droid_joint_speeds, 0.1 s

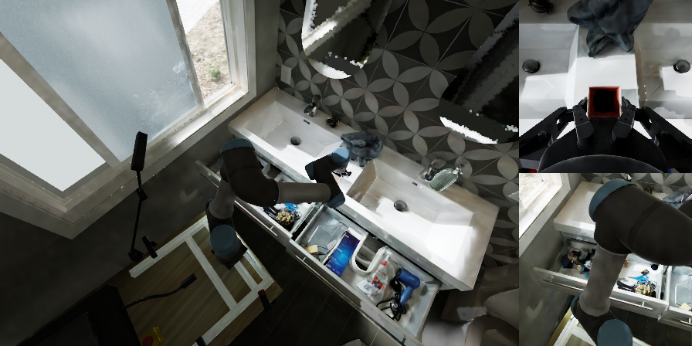R joints -213 -71 101 -141 -77 -30, 654 -196 75, 41 0 -91, 0 -100 0, 62. Camera -106 -306 1109, 40 35 -85, 65 -76 -1

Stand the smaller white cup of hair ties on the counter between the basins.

[0.00, -0.01, 0.00, 0.00, 0.00, -0.01, 0.00]
